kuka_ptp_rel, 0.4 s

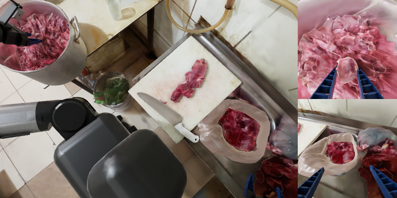R joints 16 -51 -57 -124 88 -78 67, 342 -415 169, 76 29 -58, 38 -93 2, 101. L joints 87 52 78 -87 -53 -73 -41, 19 650 182, 48 13 -86, 26 -97 0, 40. Camera 144 30 830, 12 14 -98, 76 -65 0

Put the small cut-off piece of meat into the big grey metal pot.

L: PTP_REL {A1 0.97, A2 0.05, A3 -1.59, A4 -0.50, A5 1.35, A6 1.97, A7 1.13}
L: GRIP(0.0)
